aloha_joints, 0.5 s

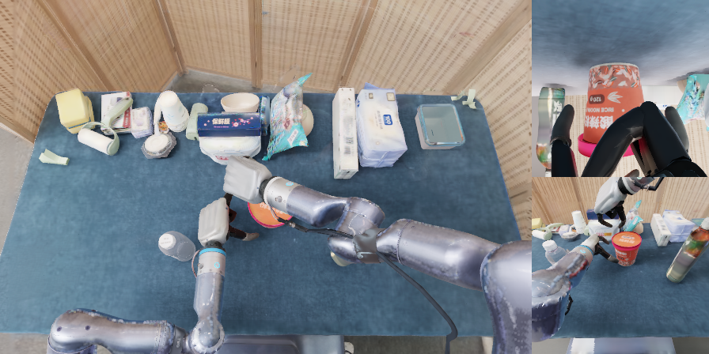R joints 90 -70 9 -84 -65 12 -35, 464 14 159, -6 -9 -99, 38 92 -10, 26, tips -26 96 121, -38 125 134, -35 79 81, -47 80 67, -56 85 47. L joints -48 -122 -27 -87 32 88 33, 423 35 67, 37 -84 -39, 92 38 5, 105, tips 30 61 138, 37 160 133, 33 86 75, 49 85 63, 61 85 46. Camera 231 -14 828, 36 0 -93, 3 -100 1
[-0.842, -2.125, -0.473, -1.527, 0.556, 1.529, 0.577, 1.00, 0.030, 0.061, 0.138, 0.037, 0.160, 0.133, 0.033, 0.086, 0.075, 0.049, 0.085, 0.063, 0.061, 0.085, 0.046, 1.576, -1.224, 0.149, -1.460, -1.140, 0.216, -0.612, 0.25, -0.026, 0.096, 0.121, -0.038, 0.125, 0.134, -0.035, 0.079, 0.081, -0.047, 0.080, 0.067, -0.056, 0.085, 0.047]

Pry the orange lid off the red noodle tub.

[-0.781, -2.135, -0.336, -1.333, 0.705, 1.357, 0.144, 1.00, 0.030, 0.061, 0.138, 0.037, 0.160, 0.133, 0.033, 0.086, 0.075, 0.049, 0.085, 0.063, 0.061, 0.085, 0.046, 1.619, -1.264, 0.139, -1.411, -1.172, 0.179, -0.578, 0.24, -0.026, 0.096, 0.121, -0.038, 0.125, 0.134, -0.035, 0.079, 0.081, -0.047, 0.080, 0.067, -0.056, 0.085, 0.047]
